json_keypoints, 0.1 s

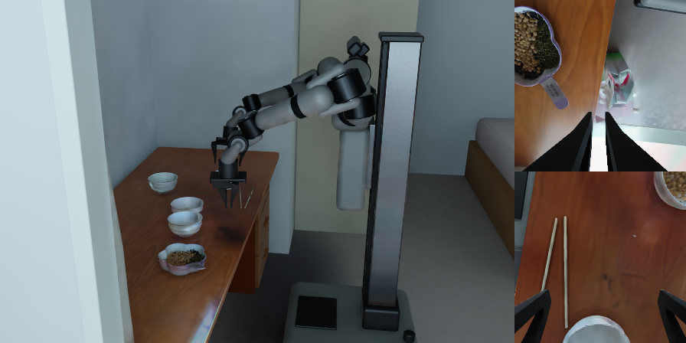R 442 -165 158, 6 33 -94, 97 21 13, 89. L 344 346 209, 0 0 -100, -99 -14 0, 10. Camera 70 1790 845, 12 -93 -34, -99 -13 0
{"right": {"points": [435.4, -204.2, 271.4, 389.3, -176.1, 151.2, 495.1, -153.3, 165.5]}, "left": {"points": [343.5, 345.3, 328.8, 328.9, 343.6, 208.8, 358.9, 347.9, 208.9]}}

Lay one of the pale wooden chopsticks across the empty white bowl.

{"right": {"points": [426.2, -197.2, 257.1, 377.6, -179.3, 135.8, 484.4, -158.1, 145.4]}, "left": {"points": [343.5, 345.3, 328.8, 328.4, 343.5, 208.8, 359.5, 348.0, 208.9]}}
